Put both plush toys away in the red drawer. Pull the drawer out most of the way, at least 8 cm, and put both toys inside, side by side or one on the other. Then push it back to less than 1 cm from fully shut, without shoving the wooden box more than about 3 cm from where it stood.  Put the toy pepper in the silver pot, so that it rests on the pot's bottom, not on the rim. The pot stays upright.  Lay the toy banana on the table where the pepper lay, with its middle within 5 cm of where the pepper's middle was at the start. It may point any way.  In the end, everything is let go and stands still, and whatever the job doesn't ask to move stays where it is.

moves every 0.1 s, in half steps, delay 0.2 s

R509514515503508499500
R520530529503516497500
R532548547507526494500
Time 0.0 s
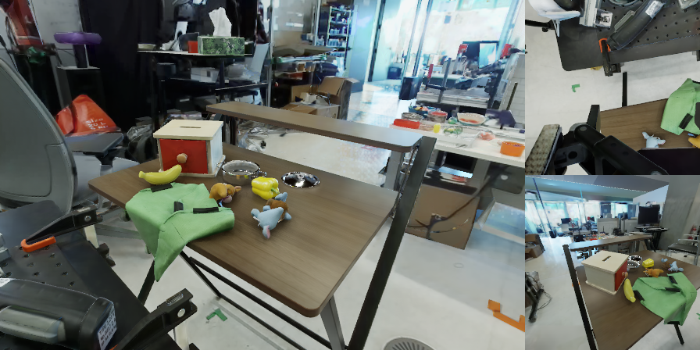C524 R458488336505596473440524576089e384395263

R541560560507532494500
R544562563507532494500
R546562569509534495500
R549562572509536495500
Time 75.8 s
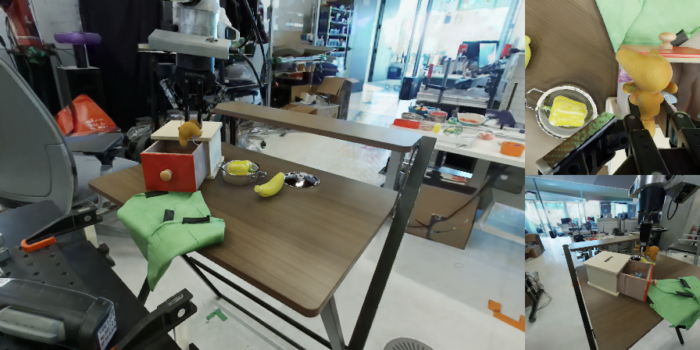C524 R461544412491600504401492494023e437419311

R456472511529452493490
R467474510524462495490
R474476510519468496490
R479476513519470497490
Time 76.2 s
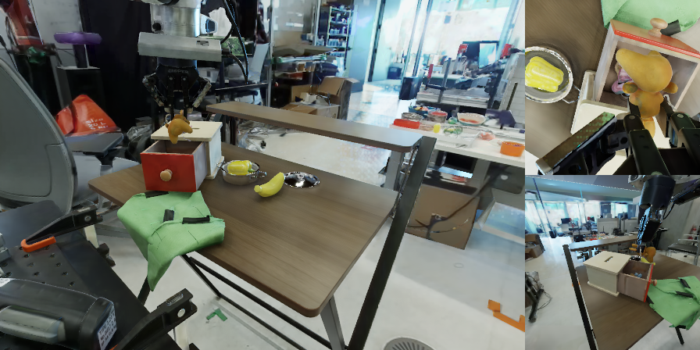C524 R454542414491598517404496472023e437416306

R481476513517474497490
R483476514517476497490
R485476513514480498490
R487474514512480497490
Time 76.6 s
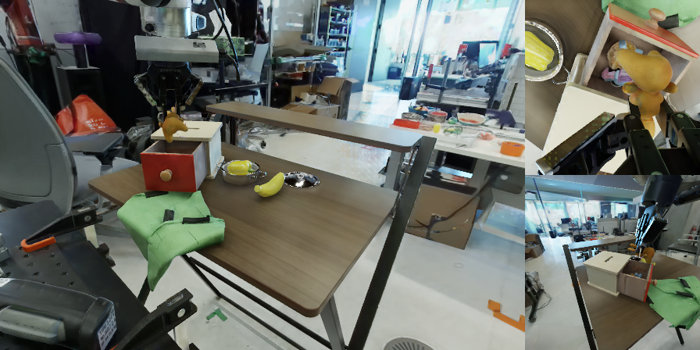C524 R450541415490597523408500462023e437415304

R487472514512480497490
R489472515512482497490
R494476513511486496490
R500478511508490497490
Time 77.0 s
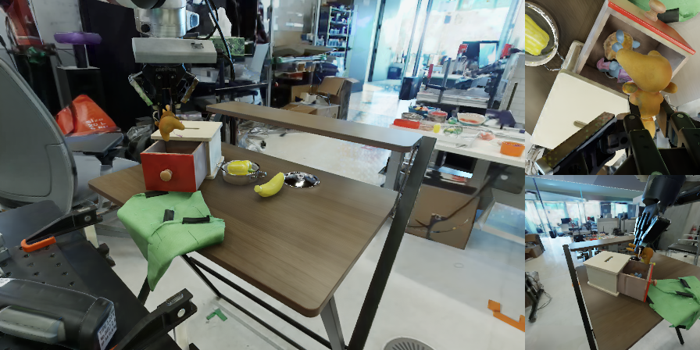C524 R448540416489596526411502455023e438414303

R502478510506492496490
R504478511505494498490
R504478511505494498490
R505482509505496498490
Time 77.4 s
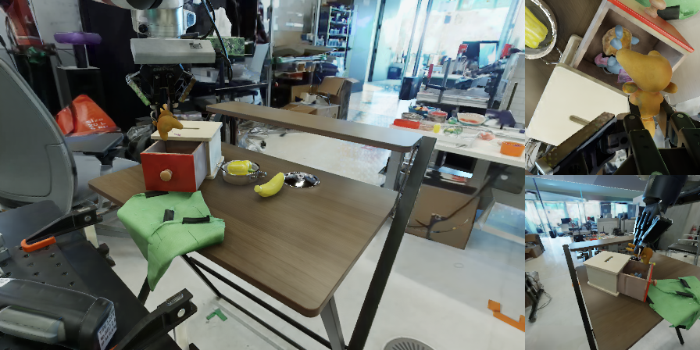C524 R447540416489595528412503453023e438414302

R504488506
R501494503
hold
hold
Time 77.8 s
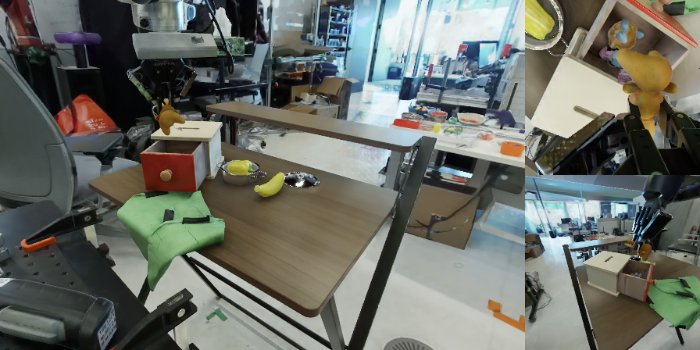C524 R448537417489595530413505452022e438413302

hold
R504512500498504495490
R509522500499510488490
R509546500499510488490
R506566501499510488490
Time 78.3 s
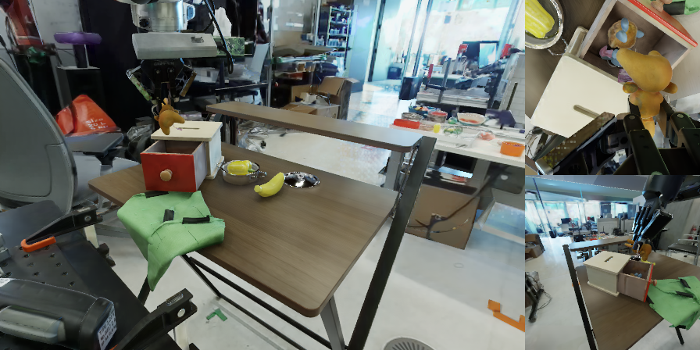C524 R448538417490595530412506452022e437414302

R504578502497506492490
R503582503498504495490
R501574507
R502568510
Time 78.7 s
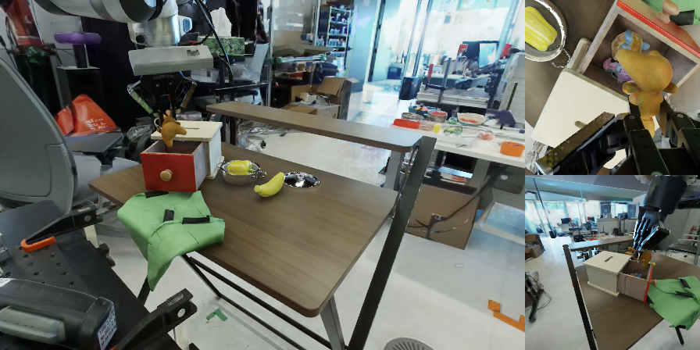C524 R448546416496595530412510454022e436415306

R503558512
R502552514
R503546517
R503540517
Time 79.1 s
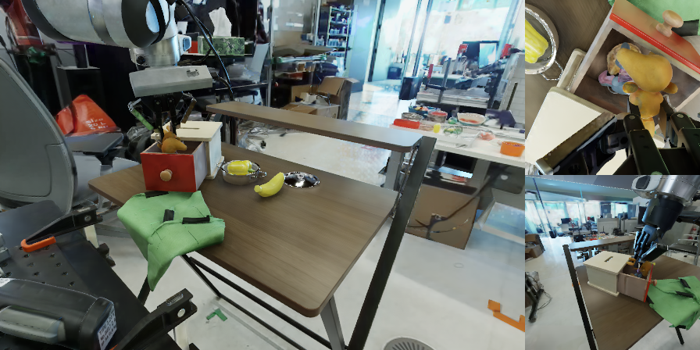C524 R448553415496595530412510454022e438418310

R504538515
R505540513
R503542512
R503542512
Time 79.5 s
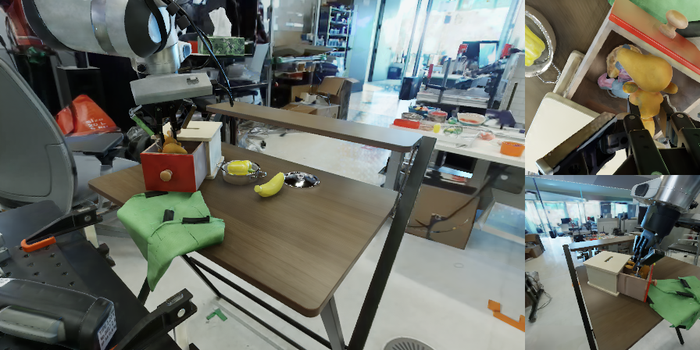C524 R448556415496595530412511454022e439420311

R503536512
R503530512
R503526512
R503522512
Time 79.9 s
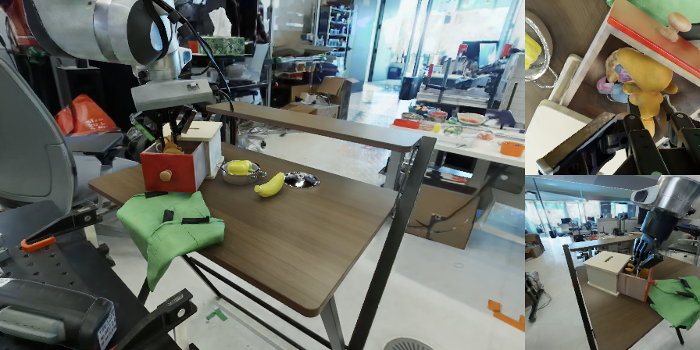C524 R448559415496595530412510455022e439422313

R503520512
R502514510
R502508505499502502522
R502502501500502500522
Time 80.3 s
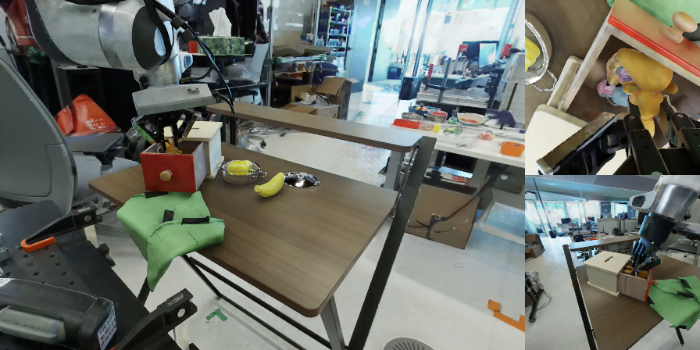C524 R448561417497595530411511455022e440424314

R501498498500500500522
R502496496500500500514
R500496496
R500496496
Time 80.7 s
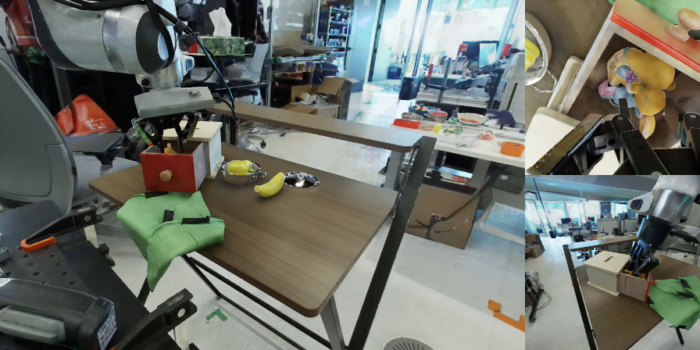C524 R449562417496595530411510456044e440425315

R500496496
R500496496
R500496496
R500496496
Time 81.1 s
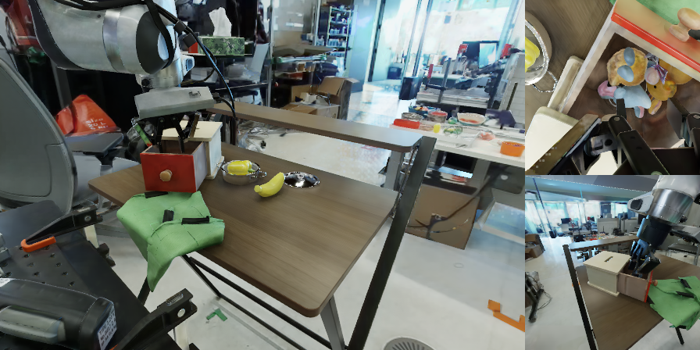C524 R449562417496595530411510456044e440425315

R500496496
R497496497
R497496497
R495496498
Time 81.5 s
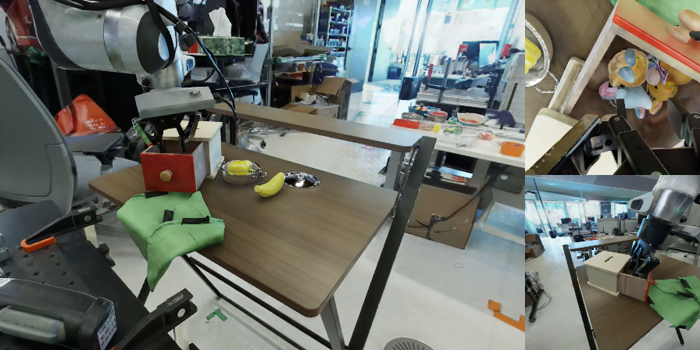C524 R449562417496595530411510456044e440425315

R497498497
R498498495
R498500495
R500500496
hold
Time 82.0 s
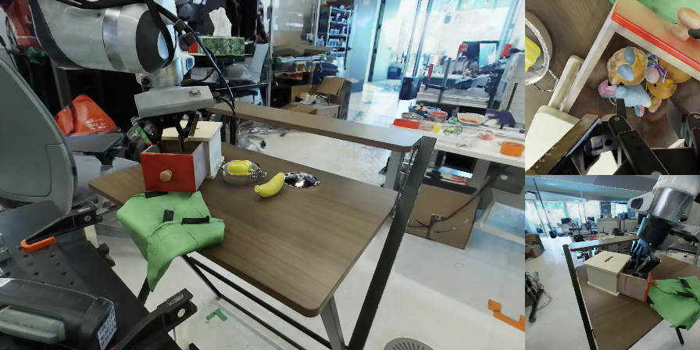C524 R449561417496595530411510456044e440424315

hold
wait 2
R501480494
R501458487
R504436480495508502500
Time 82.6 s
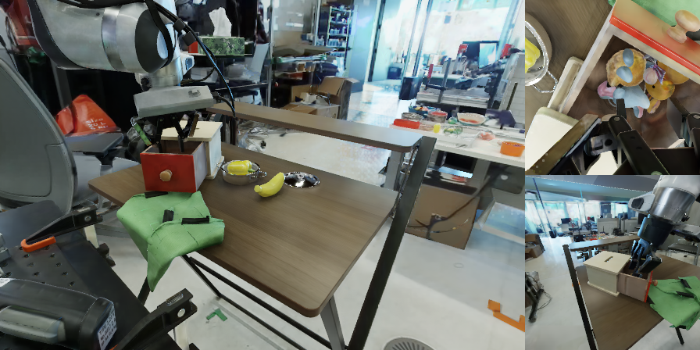C524 R448561417496595530411510456044e440423313

R508422473488516503500
R510438478481526504500
R506458485476536505500
R502478495473542506500
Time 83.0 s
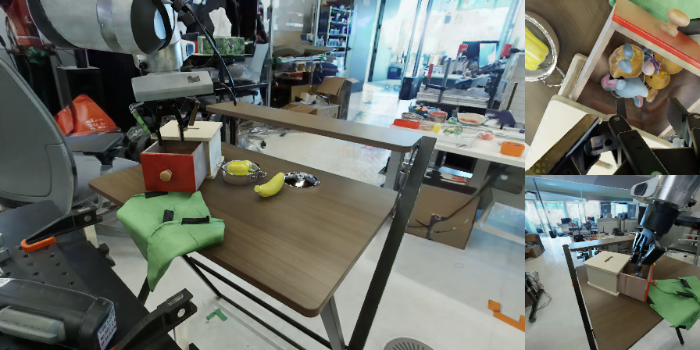C524 R450552415497596527409508460044e438419310

R503490508473544506500
R508494517473546506500
R512494518474548504500
R513496521477546503500
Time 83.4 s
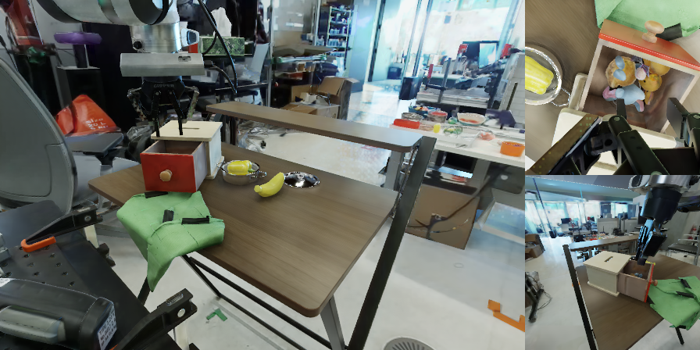C524 R450549412499599515402502478044e434416310

R513498521477544503500
R510502522481538503500
R507506523486530502500
R504512521490520502500
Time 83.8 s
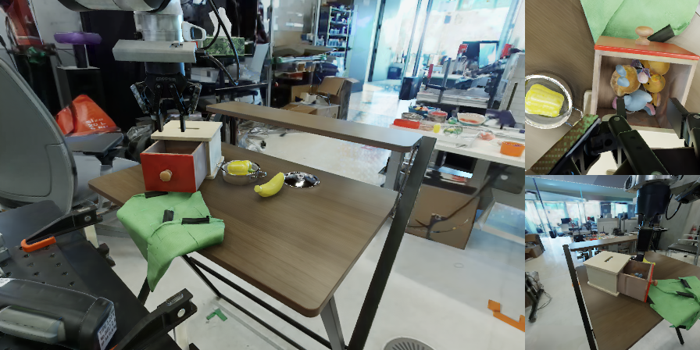C524 R452546413501600504400501498044e431416313

R501516518494514504500
R499516517496510505500
R500516515496508505500
R500514515497506503500
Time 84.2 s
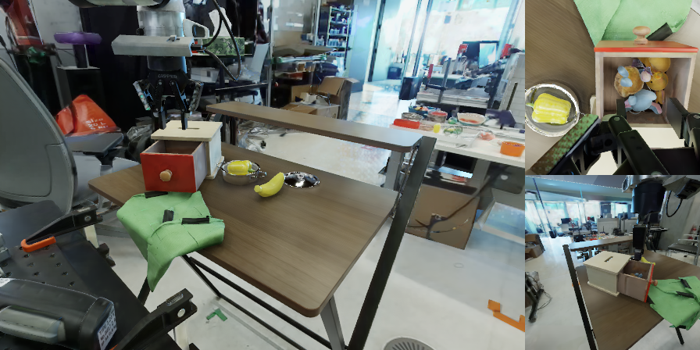C524 R452546413501600501400501504044e431417315

R500512515
R497508512
R499504506
hold
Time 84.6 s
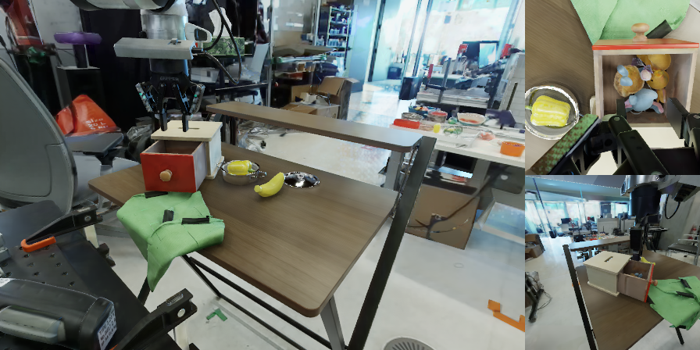C524 R452548415500600500400500507044e431419316

hold
R502498496
R499498497
R499498497
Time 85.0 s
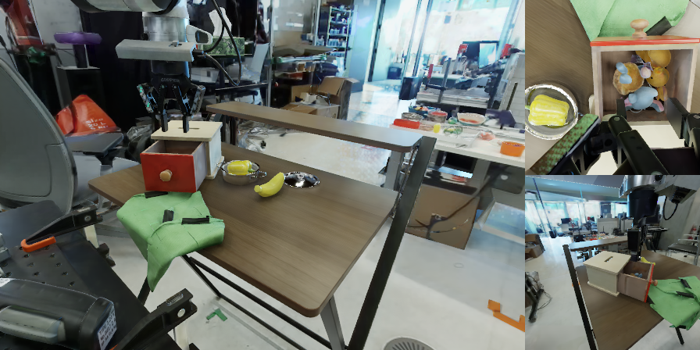C524 R452548416500600500400500507044e431419316

R499498497
R499498497
R499498497
R499498497
R499498497
R499498497
R499498497
R499498497
R499498497
R499498497
R499498497
R499498497
R497500477507500499500
R495502456515500500500
R493504431527500499500
R491504411533500499500
R491502406531498499500
R487500400534498498500
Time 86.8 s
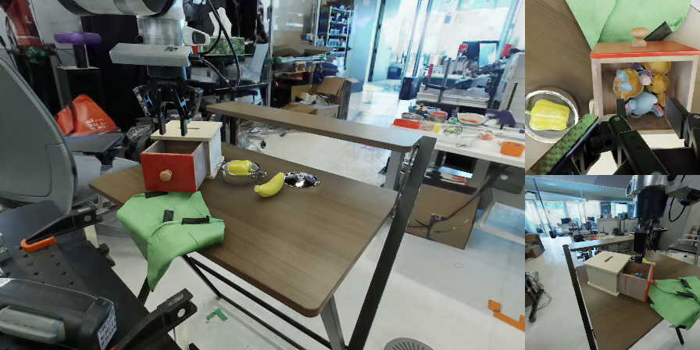C524 R452550410500600509400500508044e431415312

R486498402537498496500
R485498410535498496500
R487522426528498497500
R490544448523498497500
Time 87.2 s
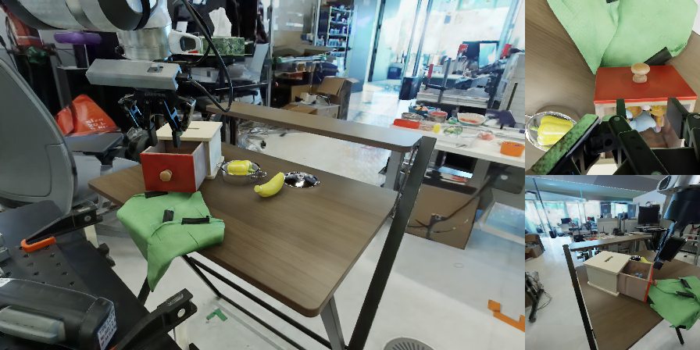C524 R451552395501597524400499508044e430410304

R494558489517496497500
R497564523512496497500
R497548556509494500500
R501532577507494499500
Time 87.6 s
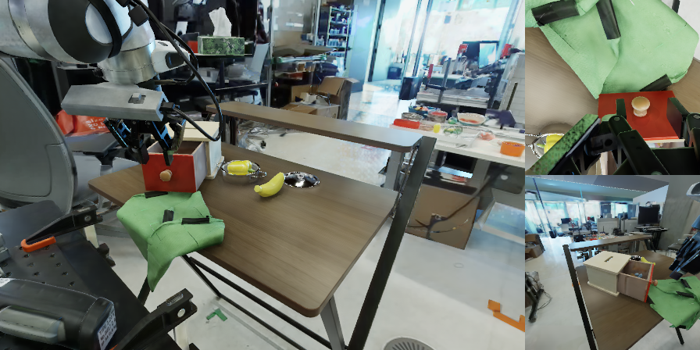C524 R450558387503595531400500509044e430410304

R508518586507496499500
R513512584507498499500
R511512564
R511514555
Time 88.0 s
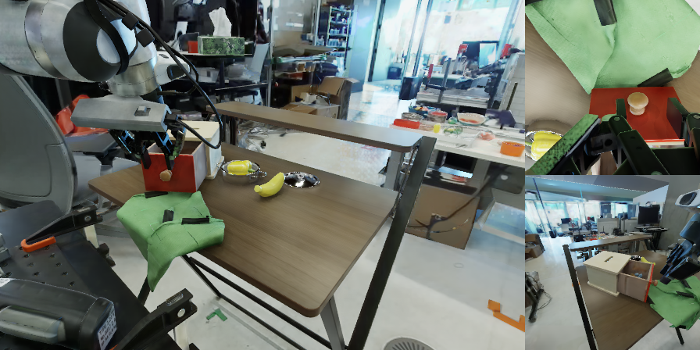C524 R449560396503594533400500507044e431414309

R509514548
R508514547
R507514543
R506514540
